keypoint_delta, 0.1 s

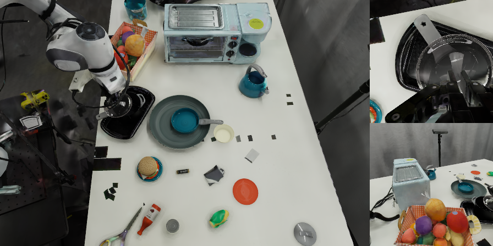R -256 812 506, -4 100 -1, 11 2 99, 12. Camera 935, 0 89 46, 100 -1 0

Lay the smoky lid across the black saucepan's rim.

R498508499509500515508499491
